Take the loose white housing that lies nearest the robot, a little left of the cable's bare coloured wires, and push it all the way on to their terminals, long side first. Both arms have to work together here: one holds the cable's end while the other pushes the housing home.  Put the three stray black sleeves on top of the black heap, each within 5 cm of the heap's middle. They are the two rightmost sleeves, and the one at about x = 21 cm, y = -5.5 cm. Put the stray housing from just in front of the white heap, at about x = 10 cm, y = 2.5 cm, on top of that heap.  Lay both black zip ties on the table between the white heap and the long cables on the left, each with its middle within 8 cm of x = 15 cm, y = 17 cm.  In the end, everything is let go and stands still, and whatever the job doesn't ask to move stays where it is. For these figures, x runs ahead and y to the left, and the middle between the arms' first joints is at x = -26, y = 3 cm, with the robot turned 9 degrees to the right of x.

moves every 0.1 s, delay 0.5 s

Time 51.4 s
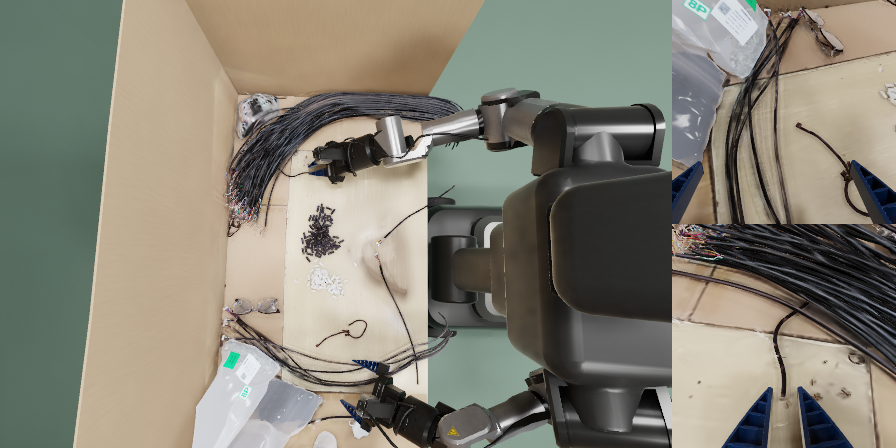C584 R482768320422561490486500599017e597699334 L510741174422557524530500595101e625701177

R498504499
R498504499
R498504499
R499503499
hold
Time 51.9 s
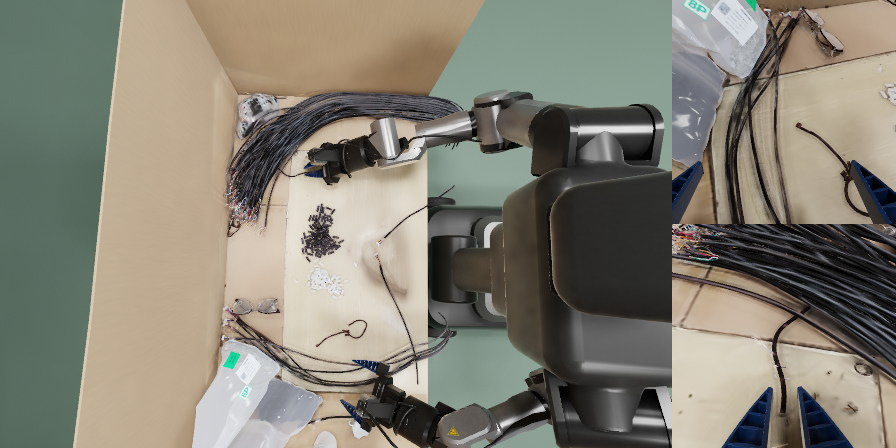C584 R479771320422561490486500599017e594699333 L510741174422557524530500595101e625701177

hold
hold
R500500499500500500483
R500500499500500500483
R500500500500500500495
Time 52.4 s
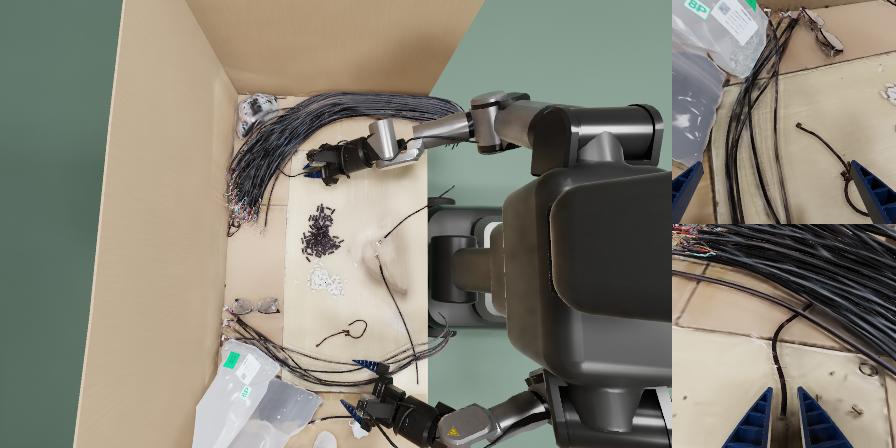C584 R479772320422561490486500599017e592699332 L510741174422557524530500595101e625701177

hold
hold
hold
hold
hold
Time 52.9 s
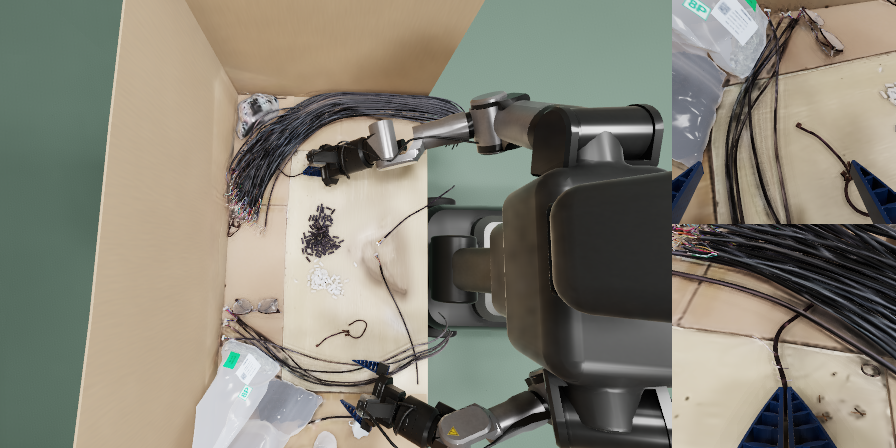C584 R478772319422561489486500599002e594699332 L510741174422557524530500595101e625701177

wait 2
R513498499
R526497497
R526484493499500499499
R519468489499498498499
R510471478500494500499
R510488471500492500499e509502496
R511499465500492499499e506504492
R509499464499492500499
R509501463499491500499
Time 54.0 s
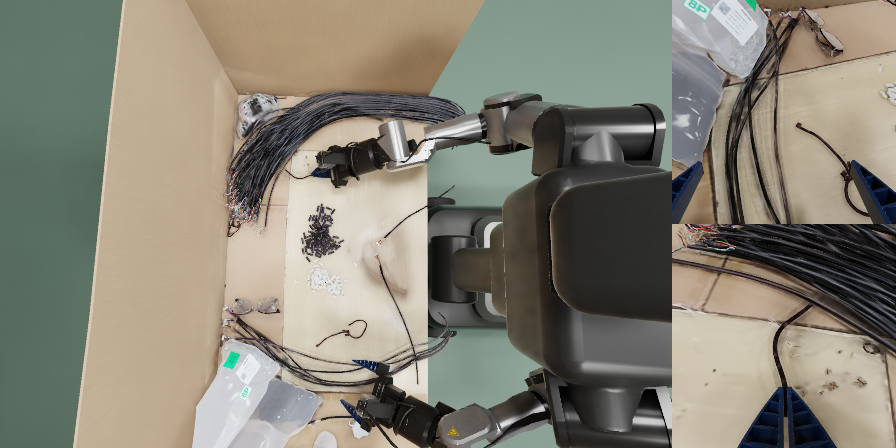C584 R486764315422562487484500599002e601700332 L510741174422557524530500595101e625701177

R509501464499491500499
R507499464500491500499
R506498463500490500499
R506498463500490500499
R507499463500491500499e496504491
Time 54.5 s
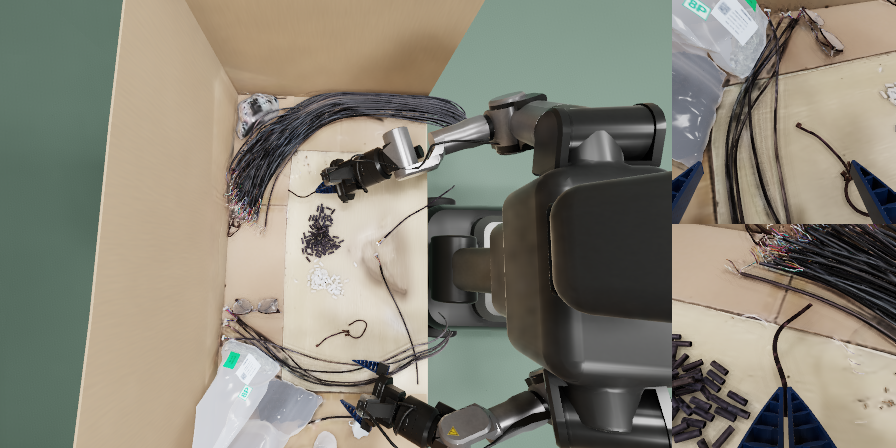C584 R490761299425562476470500595002e604700332 L510741174422557524530500595101e625701177

R507499463499491500499e496505489
R507499462498491500499
R506499463500491500499
R507500462500490500499
R507499462499490500499
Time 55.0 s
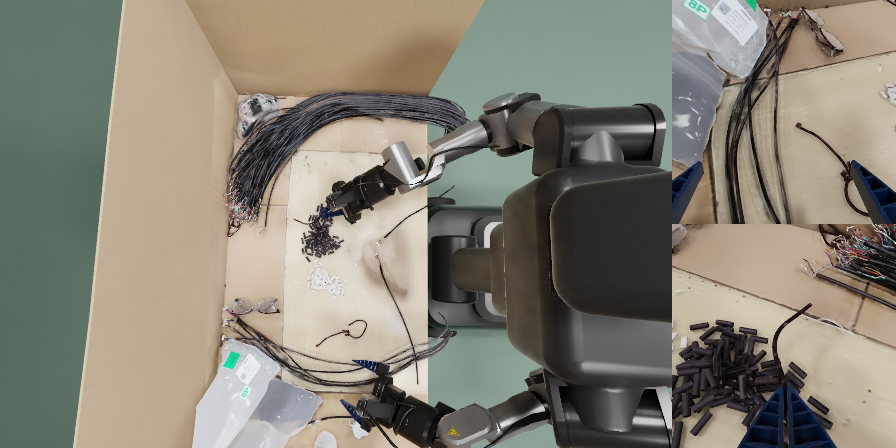C584 R494761282430562465454499589002e601701331 L510741174422557524530500595101e625701177

R507499464499491500499
R507499463500491500499
R507499462500491500499
R507499462500491500499
R507499462500490500499
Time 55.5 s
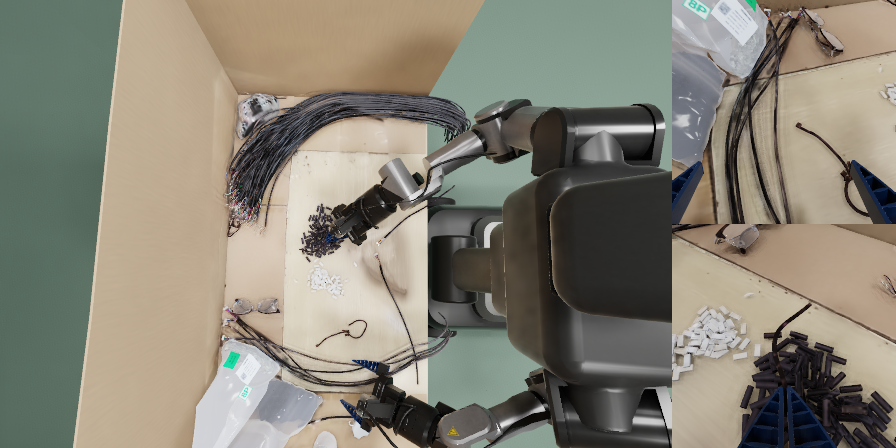C584 R497761263437562453440500580002e597702327 L510741174422557524530500595101e625701177

R507499463499490500499
R507499464499491500499
R507499463500491500499e486501484
R507499462500490500499
R507501463499490500499
